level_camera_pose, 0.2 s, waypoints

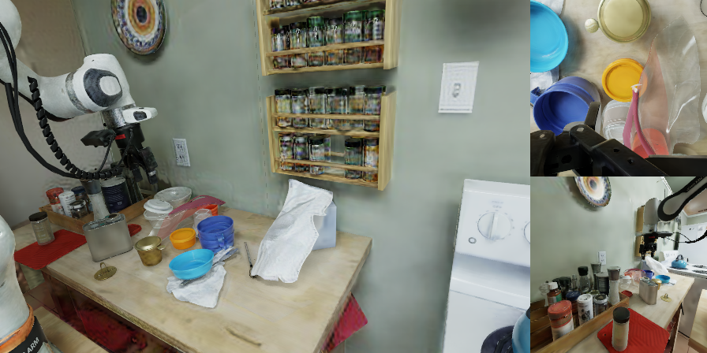R -363 306 838, 14 99 -2, -73 12 67, 88. Camera 524, -3 35 94, 100 8 0
R409576460514599498427512567088

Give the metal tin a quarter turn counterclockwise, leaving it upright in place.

R386578458506600498439505579088
